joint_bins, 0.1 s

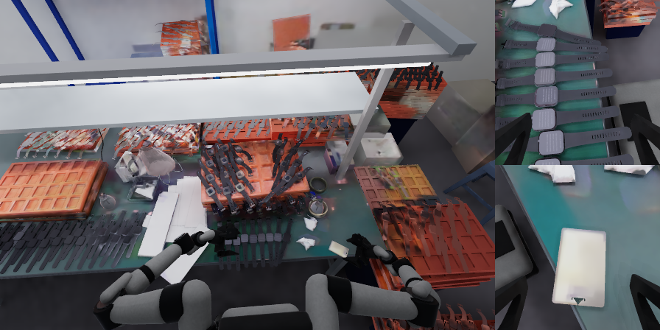R joints 7 93 -25 -82 45 -34 -53, 332 -442 41, 35 62 -70, 88 -47 3, 89. L joints -25 69 -46 -124 19 4 -49, 356 65 138, -3 -77 -63, -99 11 -9, 87. Camera -47 31 1179, 63 -3 -78, -6 -100 -1

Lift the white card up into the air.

129 127 128 129 129 127 128 253 128 129 128 128 131 128 129 253
